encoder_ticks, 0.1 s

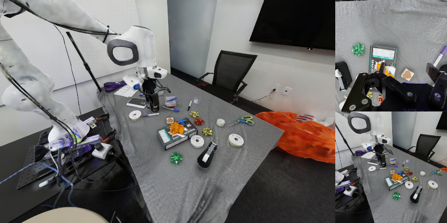R joints -11 5 -21 -126 -6 127 -25, 438 -292 248, -11 -7 -99, 7 99 -8, 88. Camera 272 -723 618, 39 63 -67, 81 -58 -6
1925,2104,1813,620,1977,3495,1766,88

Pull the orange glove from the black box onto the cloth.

1897,2216,1815,708,2061,3527,1710,88
